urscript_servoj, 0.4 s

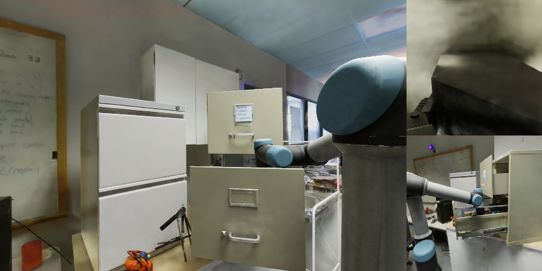R joints -212 -92 112 -112 -95 -73, 445 -150 211, -3 -9 -100, 66 -75 5, 51. Camera -12 517 529, 81 -58 1, -58 -81 -2
servoj([-3.7023, -1.6117, 1.9633, -1.9465, -1.6664, -1.2826])
rq_move(101)

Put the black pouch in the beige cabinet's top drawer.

servoj([-3.6588, -1.6913, 1.8492, -1.7878, -1.6629, -1.1716])
rq_move(220)
